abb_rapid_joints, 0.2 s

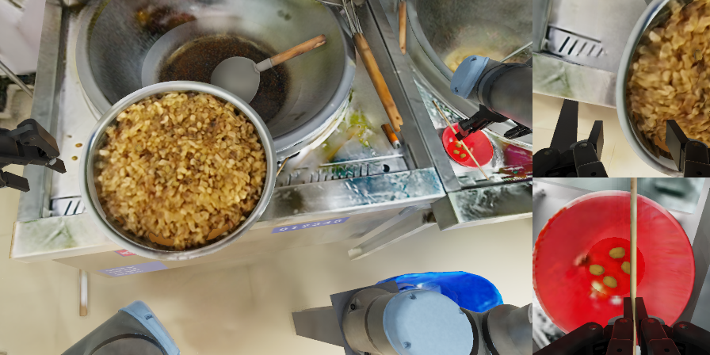R joints -120 -108 -111 -51 90 139, 400 -678 62, 0 1 -100, -18 98 1, 5. L joints -63 -61 -117 -94 77 12, 331 252 289, 6 -23 -97, 25 -94 24, 54. Camera 79 5 755, 38 -17 -91, -20 -97 10
T_ROB_R: MoveAbsJ [-119.7,-107.8,-111.2,-51.1,89.9,139.4], vmax, fine, tool0;
T_ROB_R: g_MoveTo 4.6;
T_ROB_L: MoveAbsJ [-62.8,-61.5,-117.5,-94.1,77.0,11.7], vmax, fine, tool0;
T_ROB_L: g_MoveTo 54.4;

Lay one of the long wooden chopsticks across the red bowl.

T_ROB_R: g_MoveTo 1.8;
T_ROB_L: g_MoveTo 54.8;
